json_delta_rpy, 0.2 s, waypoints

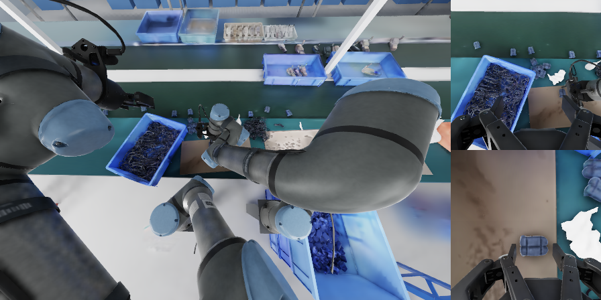R 407 109 38, -2 24 -97, 100 9 0, 59. L 373 311 409, 46 1 -89, 3 -100 0, 87. Camera 71 1 759, 37 3 -93, 2 -100 -2

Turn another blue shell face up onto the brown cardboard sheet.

{"right": {"position": {"x": -2.7, "y": -31.7, "z": 56.7}, "rotation": {"roll": 0.1, "pitch": 0.3, "yaw": 0.2}, "grip": 1.00}}
